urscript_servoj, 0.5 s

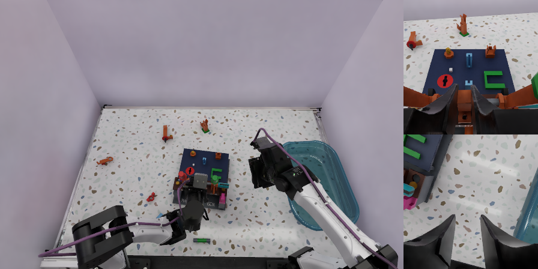R joints 26 72 64 -47 5 7, 277 -178 181, 55 18 -82, 31 -95 0, 34. L joints -64 93 32 52 -58 -6, 288 36 149, 99 -11 -9, -11 -99 -1, 18. Camera -94 14 996, 56 1 -83, 1 -100 -1
servoj([0.4536, 1.2611, 1.1202, -0.8150, 0.0826, 0.1162]) # right
rq_move(155) # right
servoj([-1.1226, 1.6216, 0.5659, 0.9099, -1.0089, -0.1071]) # left
rq_move(202) # left

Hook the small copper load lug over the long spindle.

rq_move(153) # right
servoj([-1.1215, 1.6181, 0.5644, 0.9127, -0.9841, -0.1150]) # left
rq_move(255) # left
